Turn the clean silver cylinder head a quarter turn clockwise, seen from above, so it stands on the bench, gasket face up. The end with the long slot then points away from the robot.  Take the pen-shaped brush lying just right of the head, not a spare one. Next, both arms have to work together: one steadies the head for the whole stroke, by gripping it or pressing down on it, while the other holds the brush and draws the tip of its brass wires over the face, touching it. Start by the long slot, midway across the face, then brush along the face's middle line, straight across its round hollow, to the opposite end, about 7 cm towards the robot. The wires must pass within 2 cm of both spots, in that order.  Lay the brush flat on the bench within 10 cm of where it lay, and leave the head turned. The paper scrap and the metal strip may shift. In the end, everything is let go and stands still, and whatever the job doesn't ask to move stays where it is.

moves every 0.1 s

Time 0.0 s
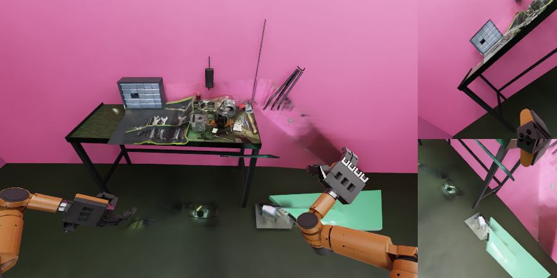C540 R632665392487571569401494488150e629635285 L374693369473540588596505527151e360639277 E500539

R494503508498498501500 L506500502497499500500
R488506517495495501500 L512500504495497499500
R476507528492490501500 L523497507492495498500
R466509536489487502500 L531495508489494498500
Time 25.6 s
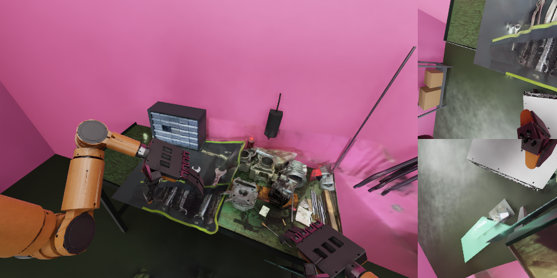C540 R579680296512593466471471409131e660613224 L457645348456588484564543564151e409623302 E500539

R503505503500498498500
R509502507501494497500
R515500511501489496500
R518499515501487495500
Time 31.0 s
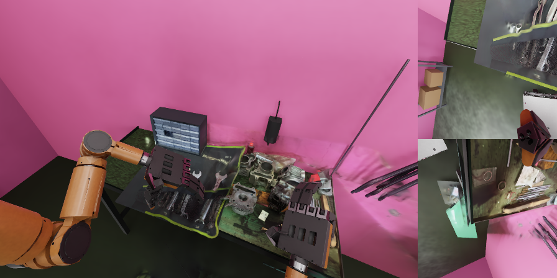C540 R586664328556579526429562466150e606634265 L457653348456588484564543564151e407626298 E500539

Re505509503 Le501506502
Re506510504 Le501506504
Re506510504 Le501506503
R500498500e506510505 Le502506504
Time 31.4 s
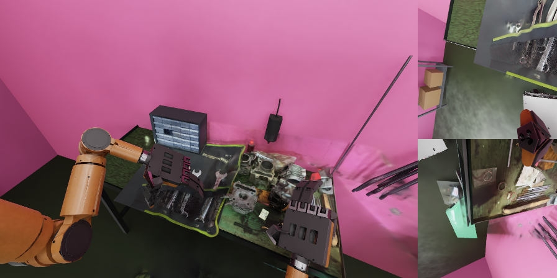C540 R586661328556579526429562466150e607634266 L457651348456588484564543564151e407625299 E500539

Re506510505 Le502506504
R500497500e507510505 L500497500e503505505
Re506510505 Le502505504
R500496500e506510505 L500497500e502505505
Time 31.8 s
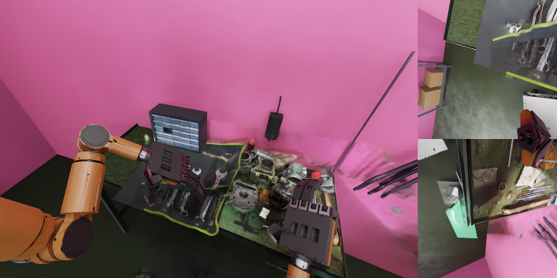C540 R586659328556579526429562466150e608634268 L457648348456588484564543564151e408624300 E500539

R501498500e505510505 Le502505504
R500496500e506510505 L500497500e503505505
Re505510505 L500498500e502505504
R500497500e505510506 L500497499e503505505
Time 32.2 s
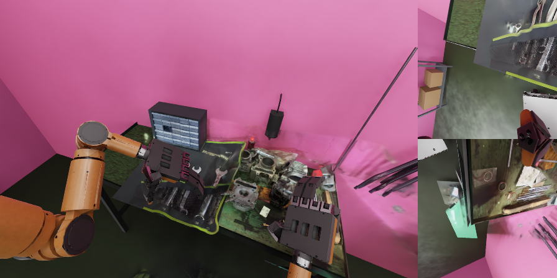C540 R586656328556579526429562466150e609634269 L457645348456589484564543564151e408623302 E500539

R501499500e504509505 Le502505504
R500496500e505510505 L500497500e502505506
Re504510505 L500498500e502505505
R500496500e504510506 L500496500e503505506
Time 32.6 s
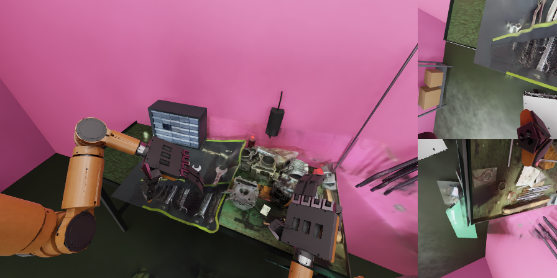C540 R586653328556579526429562466150e610634270 L457642348456588484564543564151e409622303 E500539

Re504509505 L500498500e502505505
R500496499e504509505 L500497499e503504505
R500498500e503509505 L500498500e503504505
R500496500e504509506 L499496500e503504506
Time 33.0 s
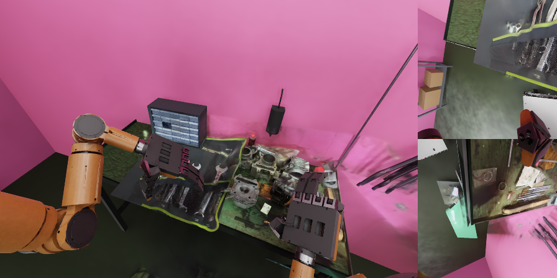C540 R586650328556579526429562466150e610634272 L457639348456588485564543564151e410621304 E500539

Re503509505 L500498501e502504505
R500496500e503509505 L500497500e503504506
Re503509505 L500498500e502504505
R500496500e503509506 L500496499e503504506
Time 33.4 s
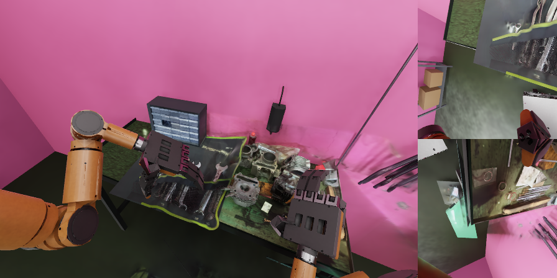C540 R586647328556579526429562466150e611634273 L458636348456589484564543564151e410619306 E500539

Re502509505 Le503504505
R500496499e502507504 L500497500e503503505
Re502505503 Le501502503
R501496500e502503503 L500496499e502500503
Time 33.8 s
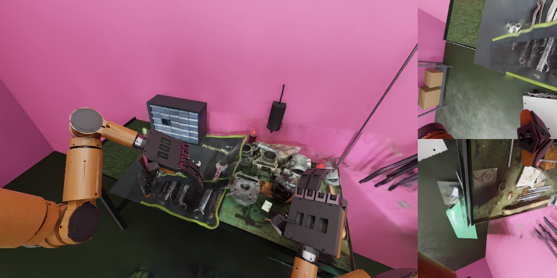C540 R586645328555579526429561466150e611634274 L457635348456588485564543564151e411619307 E500539

R501497500e502504504 L500497500e502501503
R500498500e501505503 L500498500e502502503
Re501506502 Le502503503
Re501504502 Le501503502
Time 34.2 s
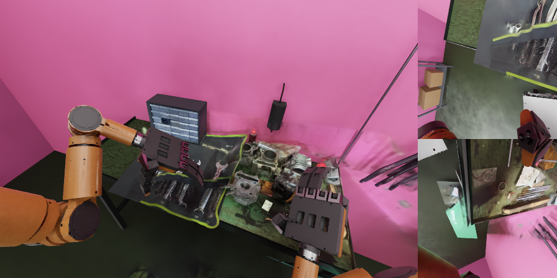C540 R586643328556579526429562466150e611634275 L458633348456588485564543564151e411618308 E500539

Re501503502 Le501501502
Re501504502 Le501502502
Re501505502 Le502502503
Re501506503 Le502503503
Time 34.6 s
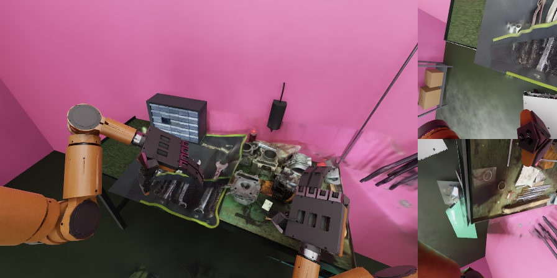C540 R586642328556579526429562466150e611634275 L457632348456588484564543564151e411617308 E500539

Re501504502 Le501503502
Re501503502 Le501502502
Re501504502 Le501502502
Re501505502 Le502502503
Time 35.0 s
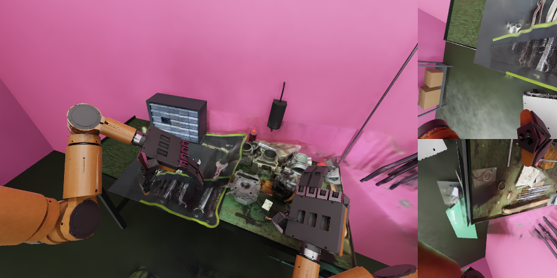C540 R586641328556579526429562466150e611634276 L457631348456588484564543564151e411617308 E500539

Re501506502 Le502503503
Re501505502 Le501503502
Re501503502 Le501502502
Re501504502 Le501502502
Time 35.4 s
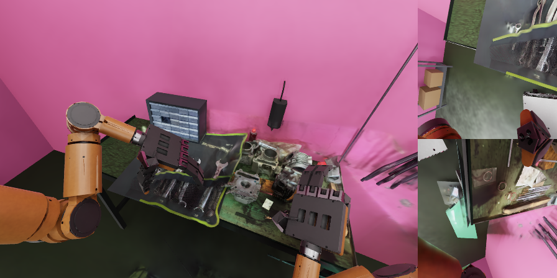C540 R586641328556579526429561466150e611634276 L458630348456588484564543564151e412617309 E500539

Re501504502 Le502502502
Re501504502 Le502502502
Re501504501 Le501502502
Re501504501 Le501502502
Re501504501 Le501502502
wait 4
R501503500
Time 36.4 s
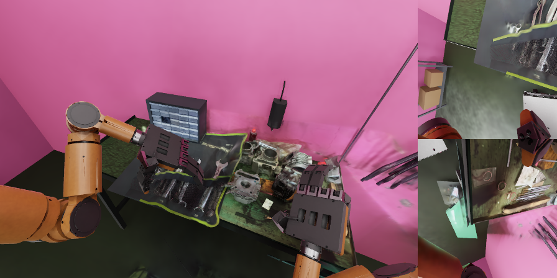C540 R586641328555579527429561466150e611634276 L458630348456588484564543564151e412616309 E500539

R502506501501500499500
R506514503501500497500
R509521504502500496500e508504480
R509522504502500495500e506504477
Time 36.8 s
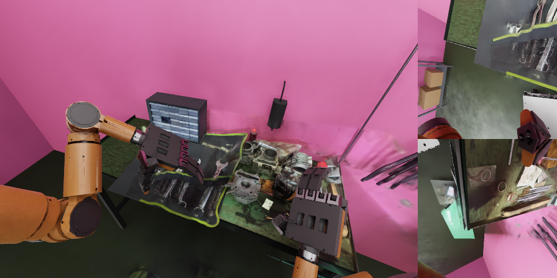C540 R588647330559576529432565468150e613635272 L458630348456588484564543564151e412616309 E500539

R511523502501501495500
R510521503502501496500
R509520504501501496500
R507516505
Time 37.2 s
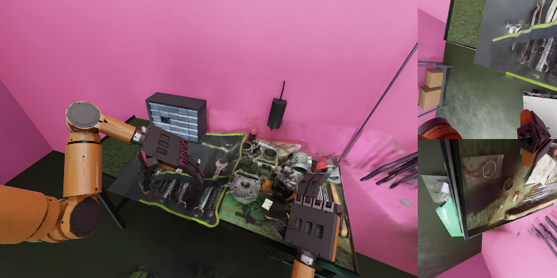C540 R592656332563572530435570470150e613635268 L458630348456588484564543564151e412616309 E500539

R504512505
R503510505
R504508505
R503506504
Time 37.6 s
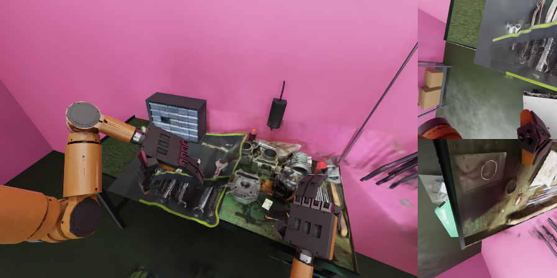C540 R594660334563571530435570470150e612635267 L458630348456588484564543564151e412616309 E500539

R501504503
R500502501
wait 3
R501501500
R501501501
R502502501501500503500
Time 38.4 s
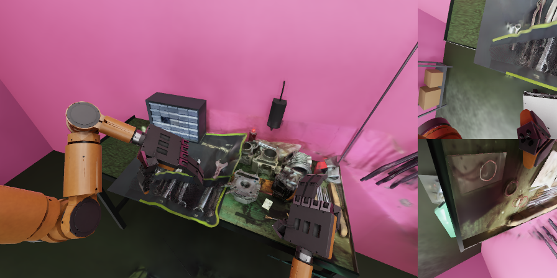C540 R594661334563572530435569470150e612635267 L458630348456588484564543564151e412616309 E500539

R503504500502500505500
R504504499502500507500
R505503499503500509500
R505503499503500510500
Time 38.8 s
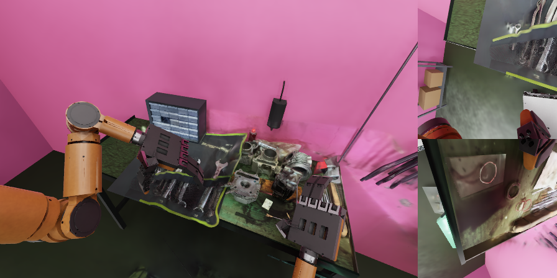C540 R596662334553578534427562473150e614635267 L458630348456588484564543564151e412616309 E500539

R505503498503500509500
R504503499502500506500
R502502499501500504500
hold
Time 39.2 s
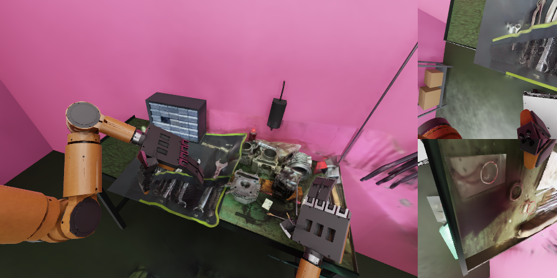C540 R597663334546581536421556474150e615635266 L458630348456588484564543564151e412616309 E500539

hold
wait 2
R499501501500498500500
R497501502500497501500
R493500503500493501500
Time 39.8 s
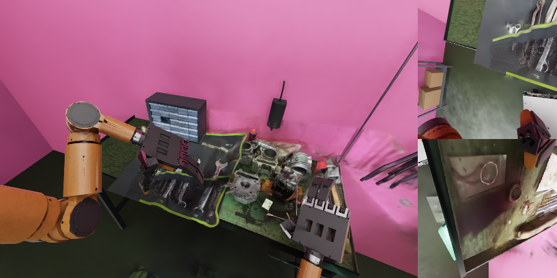C540 R596663335544582538422555471150e617636266 L458630348456588484564543564151e412616309 E500539

R490500504500490500500
R490501504500489500500
R488501504500487501500
R489501504500488501500e520500494
